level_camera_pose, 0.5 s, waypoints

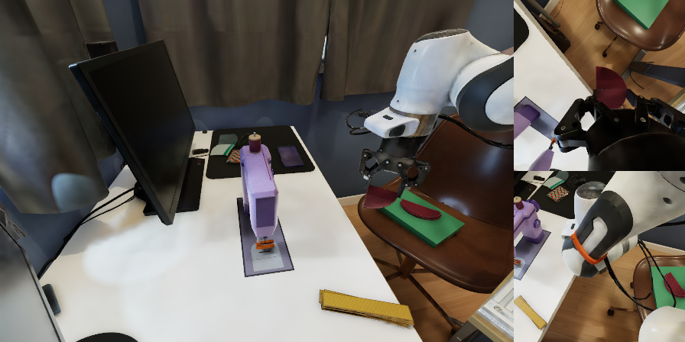R 318 366 456, 0 100 1, 87 1 -49, 69. Camera 460, -1 55 83, 100 2 0
R580592364500600501587501451069

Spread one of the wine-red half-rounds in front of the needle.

R559592353500600500599500483059
